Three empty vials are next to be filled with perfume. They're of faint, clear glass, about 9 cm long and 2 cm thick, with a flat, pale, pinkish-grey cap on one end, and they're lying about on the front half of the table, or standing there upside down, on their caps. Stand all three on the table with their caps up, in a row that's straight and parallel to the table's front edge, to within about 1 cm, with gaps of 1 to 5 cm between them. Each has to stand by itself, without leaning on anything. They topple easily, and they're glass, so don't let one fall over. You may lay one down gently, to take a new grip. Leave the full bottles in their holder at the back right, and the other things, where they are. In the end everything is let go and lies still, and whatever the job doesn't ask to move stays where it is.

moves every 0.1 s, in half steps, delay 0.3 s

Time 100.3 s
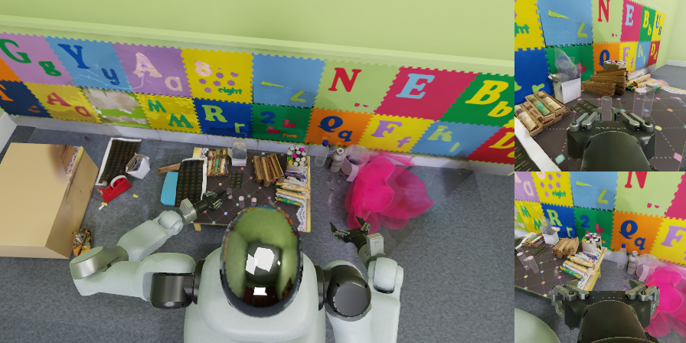C561 R585780360479558578596499527102e577740213 L473816400574529561564500423021e380738294

L496474507484538532490
L495478510485540536490e508490554
L493486512490540538490e517498564
L494488516492540538490
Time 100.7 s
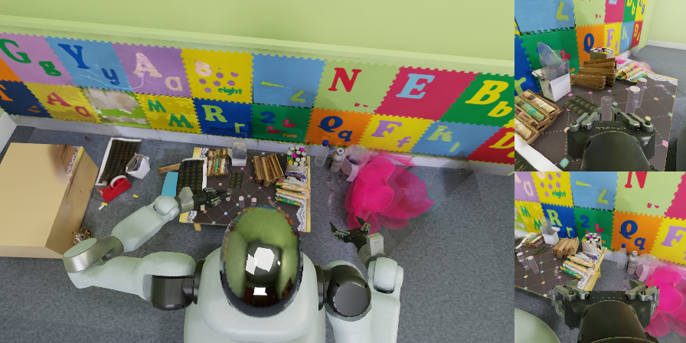C561 R585780360479558578596499527102e577740213 L472815398577548541548499412021e378733299

L493494512495542539490
L493498512497542540490
L492504509499540540490
L492504509502540541490
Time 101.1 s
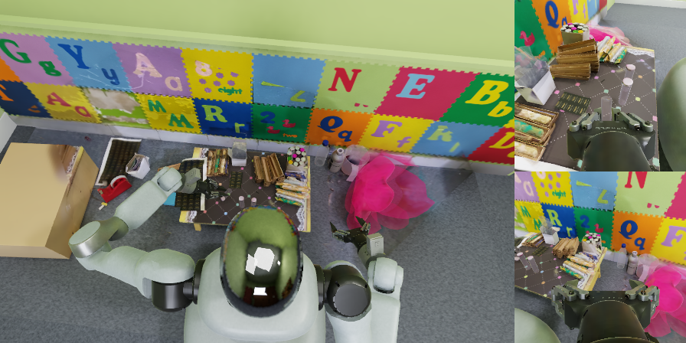C561 R585780360479558578596499527102e577740213 L471814398568572513519500402021e381731312

L492508507504542543490
L496508507507544540490
L493512504509542539490
L490514503514542540490
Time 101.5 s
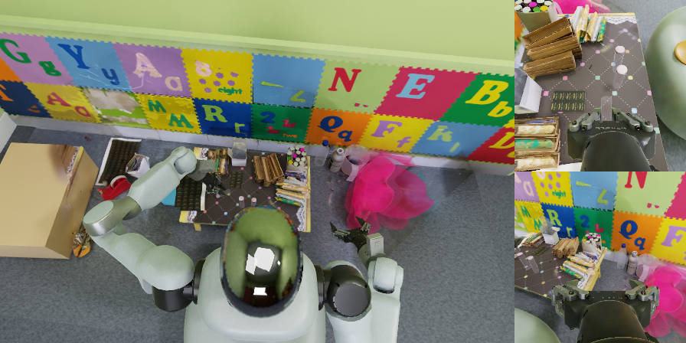C561 R585780360479558578596499527102e577740213 L468816398545589495489500401021e388728328

L496512499518544539490
L499512498517544537490
L499516496521544536490
L499518498522544533490
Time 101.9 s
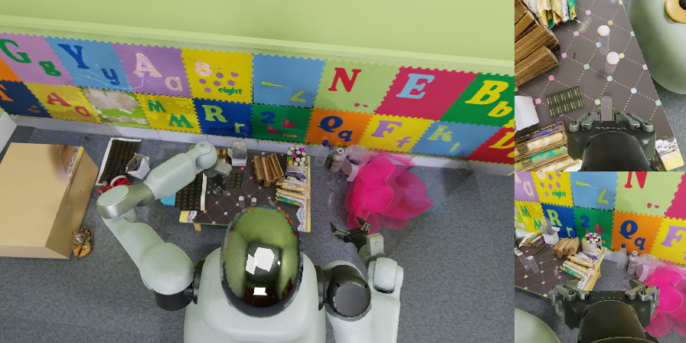C561 R585780360479558578596499527102e577740213 L465819399515599495460501408021e395725340

L502518493521540527490e519474528
L503516495522536525490e516472527
L497518497518526518490
L503524491509518510490
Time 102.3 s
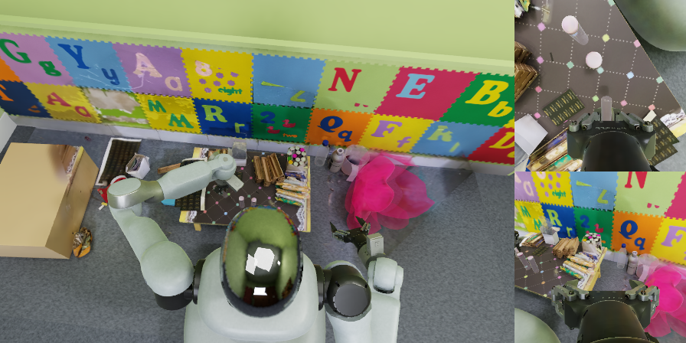C561 R585780360479558578596499527102e577740213 L464823400490599509434501425021e400722346

L501514498506508505490
L505506494
hold
hold
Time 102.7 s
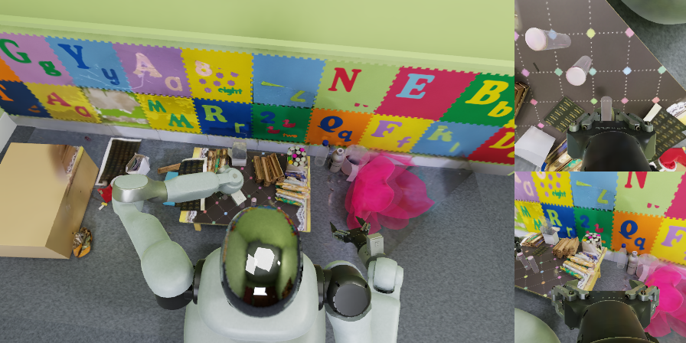C561 R585780360479558578596499527102e577740213 L464827400482596522423500436021e402720349

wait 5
L500504500
L500508500
L498510501
L496508501
L496506501
